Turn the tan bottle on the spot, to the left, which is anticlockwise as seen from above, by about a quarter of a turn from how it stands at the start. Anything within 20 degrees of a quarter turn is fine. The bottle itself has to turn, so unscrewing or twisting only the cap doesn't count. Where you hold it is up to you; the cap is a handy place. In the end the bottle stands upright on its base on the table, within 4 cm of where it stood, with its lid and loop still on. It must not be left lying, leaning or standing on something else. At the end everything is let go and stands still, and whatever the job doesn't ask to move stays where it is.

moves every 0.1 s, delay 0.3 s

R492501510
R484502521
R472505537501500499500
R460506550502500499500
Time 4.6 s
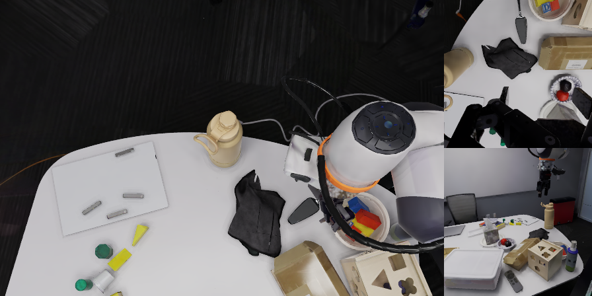C573 R545709282495600493545496411088e666620294

R450508558503499499500
R445510560503499498500
R443512559502499498500
R443513558502499497500
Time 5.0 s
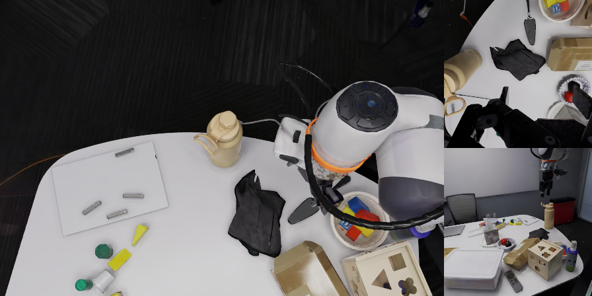C573 R541711292495600494544497410088e661621293

R444515558502499497500
R445517558502498497500
R449518554502498497500
R452519549502498497500
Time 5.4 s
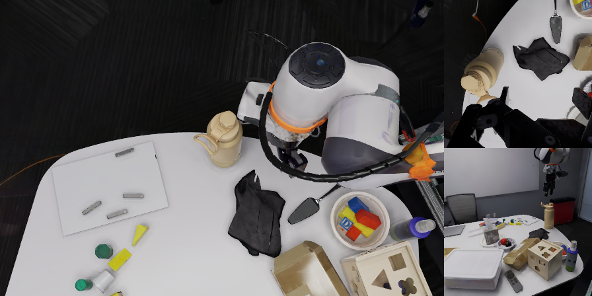C573 R527715310496600497543499410088e646624292

R460518539502498497500
R466517531501498497500
R476510519
R483503510
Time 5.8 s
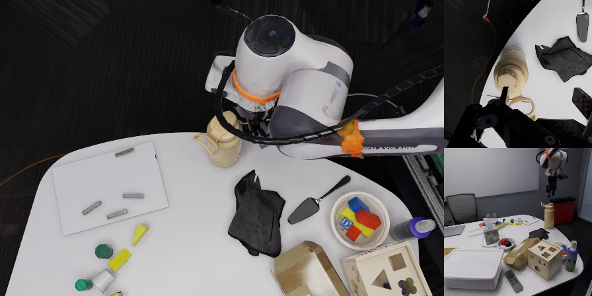C573 R515721326498600499543500410088e630630292

R489497504
R493493501
R495493500
R496494501
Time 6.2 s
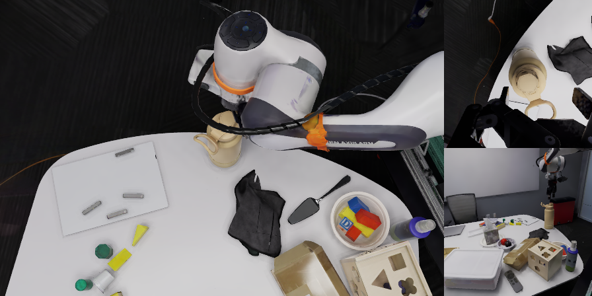C573 R509726332500600501544501410088e621635293

R497496501
R498499502
R498501501
hold
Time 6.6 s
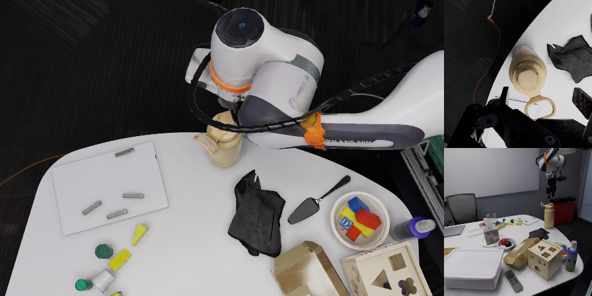C573 R508724332500600500545500410088e620636293

hold
hold
hold
hold
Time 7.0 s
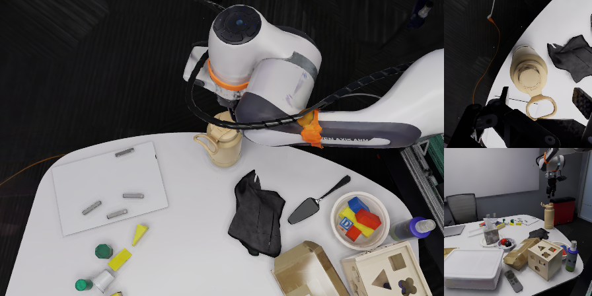C573 R508725332500600500545500411088e619637293

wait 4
R496510499
R491520498
R489537498
R487550499
R487552500
R491549501
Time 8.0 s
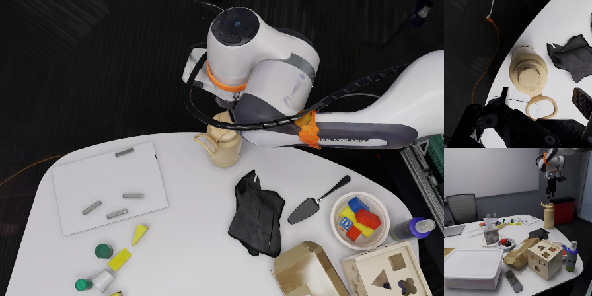C573 R507727332501600499545499411088e618638293

R494538501
R497528501
R498518500
R499513500
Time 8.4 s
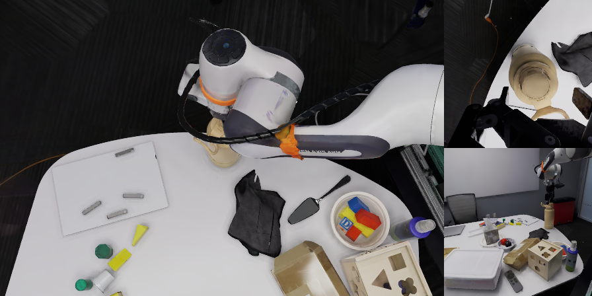C573 R505740332502600500545499411088e613642292

R499510499
R499509499
R499507499
R499506499
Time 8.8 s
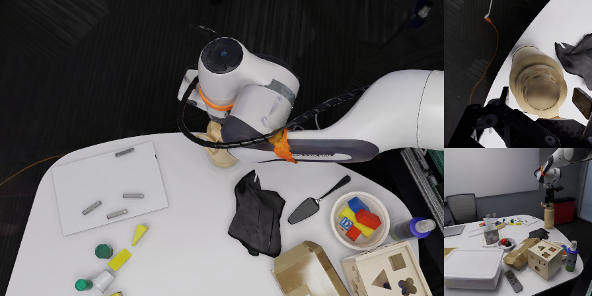C573 R504746332502600500545499410088e611644292

R500506499
R500505499
R500505499500500502460
R500504499500500502460
R501502499500500501460
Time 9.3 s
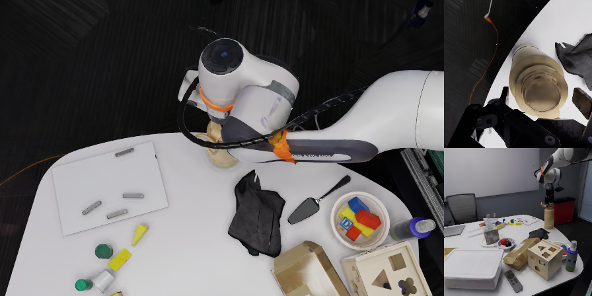C573 R504746332502600500545499411088e611644292

R501500499500500501460
R502499500500500501460
R502499500500500500460
R502499500500500500460
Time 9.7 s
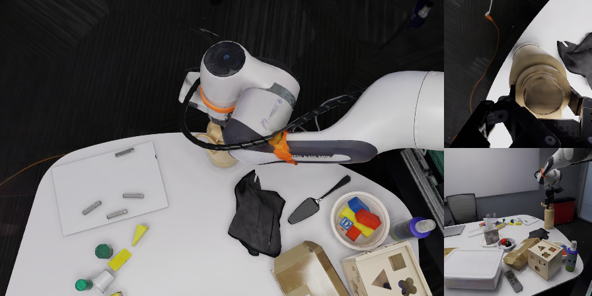C573 R504748332501600500545500411068e611644292

hold
hold
hold
hold
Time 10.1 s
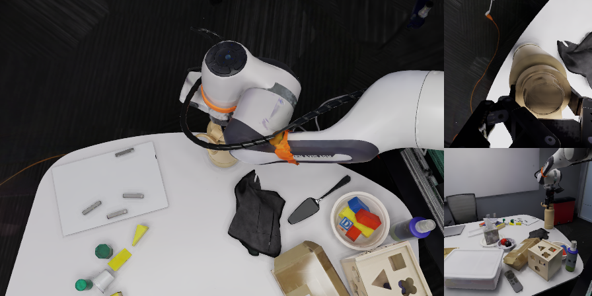C573 R504748332500600500545500410068e611644293

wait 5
R500493500
R499488500
R499486500500496500490
R499484500500492500490
R499484500500479500490
R500486501500468500490
R500488501500454500490
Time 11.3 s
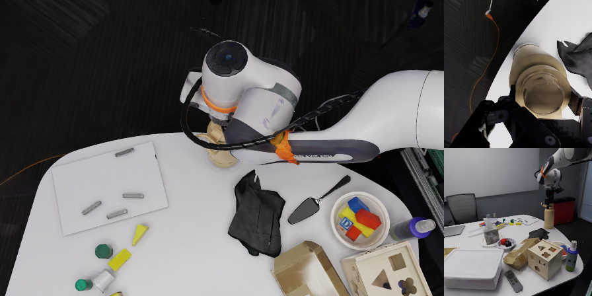C573 R504748332500600500546500411068e611644293

R500489502501445500490
R500490502501439500490
R500490501501437500490
R500490501500436500490
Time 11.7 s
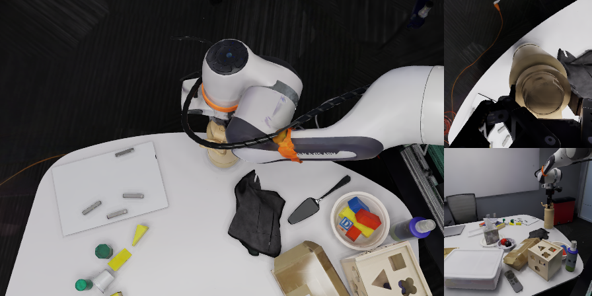C573 R504746331500600500574500432068e612643294

R500490501500435500490
R500490502500441499490
R500490502501446499490
R499490502501464500490
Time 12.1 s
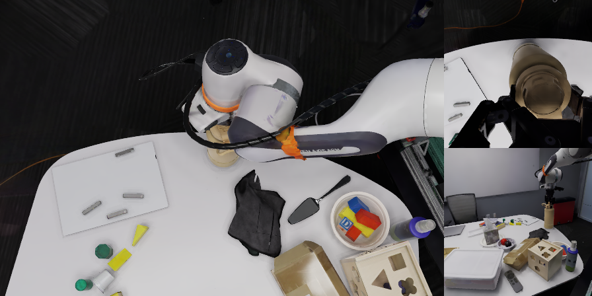C573 R504746331500600500600500491068e613642297

R498491502500480500490
R498491502500492500490
R499492502500497500490
R499495502
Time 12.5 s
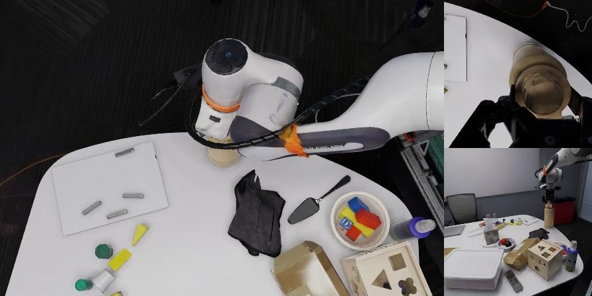C573 R504746331500600500592500540068e614642299

R499498502
R499500502
R499502502
R498505502
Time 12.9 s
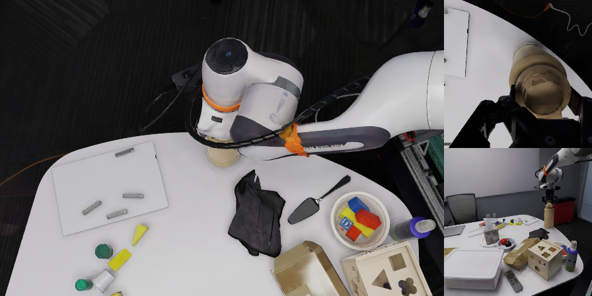C573 R504746331500600500590500544068e614642299

R497504502
R496502503
R495501503
R494500504
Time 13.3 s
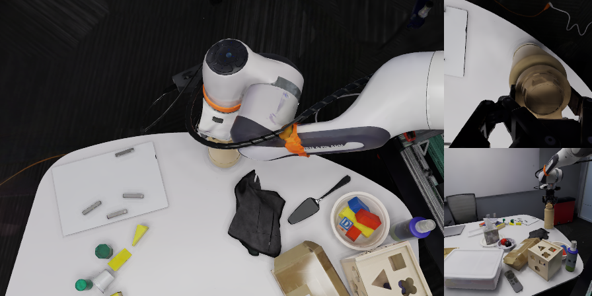C573 R505747331500600499590500545068e614642299

R494500504
R494500503
R494500503
R494500502
R495500502
R496501502
R496501502
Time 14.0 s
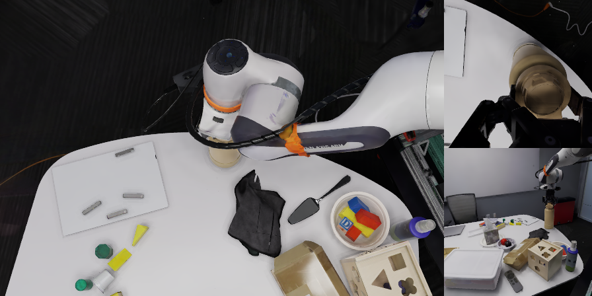C573 R505747331500600499590500544068e614642299

R497501501
R498500501
hold
hold
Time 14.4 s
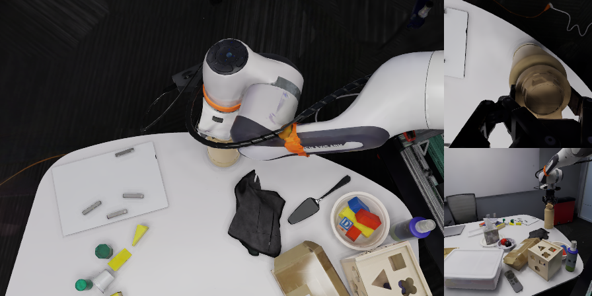C573 R504747332500600500590500544068e614642299

hold
R501501500
R501503500
R501503500500500499520
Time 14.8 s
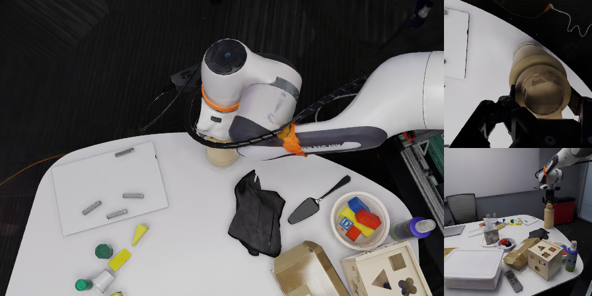C573 R504747332499600500590501544068e613643300

R501503500500500499520
R501500500500500500520
R502498500500500499513
R504490499
R507481499
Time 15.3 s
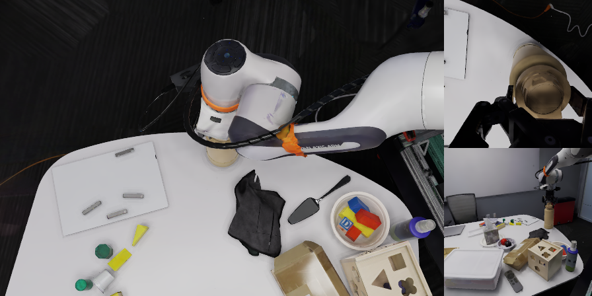C573 R503747332499600500590501544080e613643300

R508469498
R510459498
R511459497
R512464497
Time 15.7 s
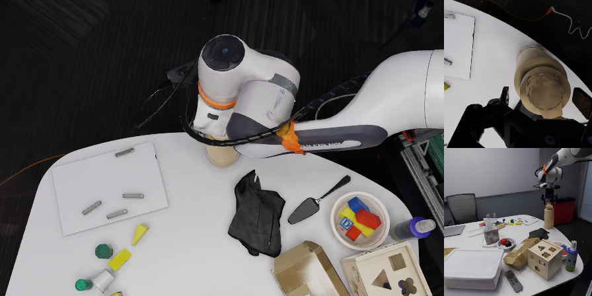C573 R501743333498600500589502545088e613643300

R512479497
R512493498
R511503498500501497500
R511508498500501497500
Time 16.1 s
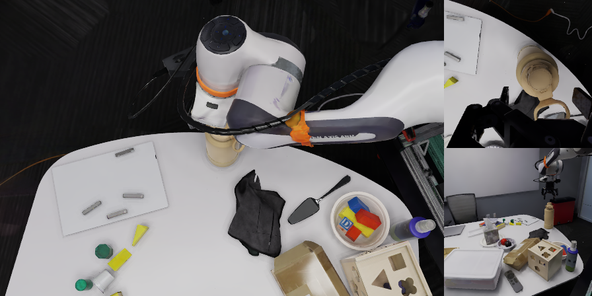C573 R501730333498600500589502545088e616640299

R510508497500501497500
R510508497499501497500
R509508497
R507506497
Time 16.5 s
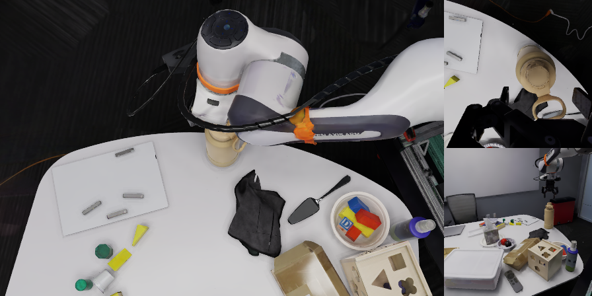C573 R501727333498600500589502545088e617640299

R505504498
R503501498
R501499499
R500498499
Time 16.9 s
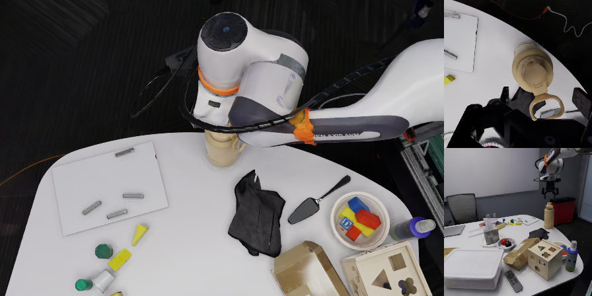C573 R503729332500600500589500545088e617640299

R500497499
R500497499
R500498499
hold
hold
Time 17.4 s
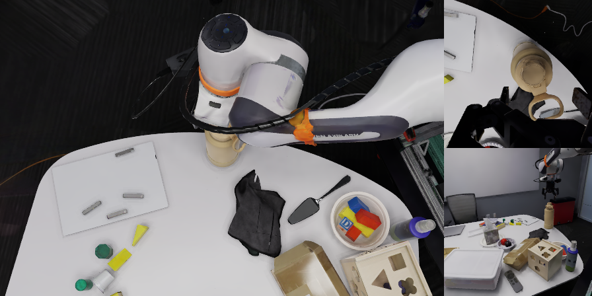C573 R504730332500600500589500545088e617639299

hold
hold
hold
hold
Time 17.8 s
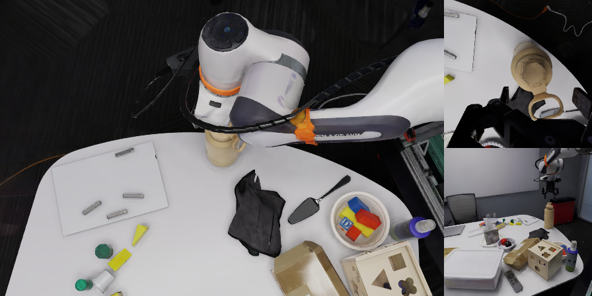C573 R504729332500600500589500545088e617639299

hold
hold
hold
hold
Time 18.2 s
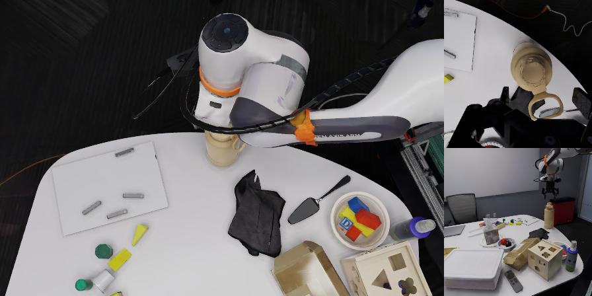C573 R504729332500600500589500545088e617639299

hold
hold
hold
hold
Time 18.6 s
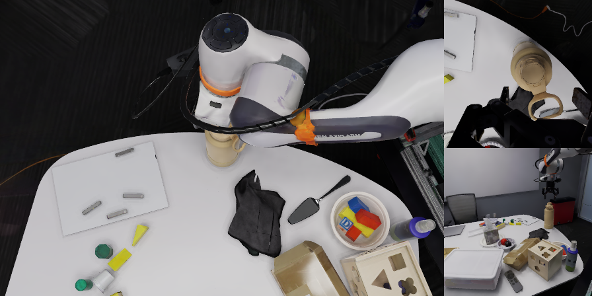C573 R504729332500600500589500545088e617639299

hold
hold
hold
hold
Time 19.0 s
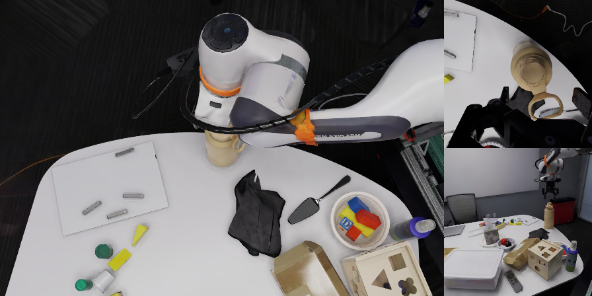C573 R504729332500600500589500545088e617639299

done
